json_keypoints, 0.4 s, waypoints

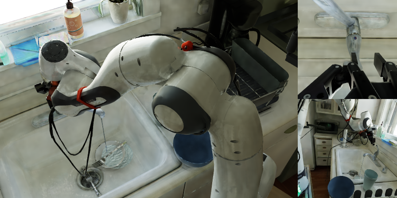R 728 38 228, 47 -15 -87, 30 95 1, 33. Camera -56 425 1071, 44 -51 -74, -76 -65 0
{"arm": {"points": [671.3, 55.5, 332.5, 720.0, 12.6, 228.2, 736.2, 63.3, 228.5]}}

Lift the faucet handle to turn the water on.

{"arm": {"points": [625.5, 68.2, 393.8, 664.6, -1.9, 289.8, 699.0, 99.6, 289.5]}}
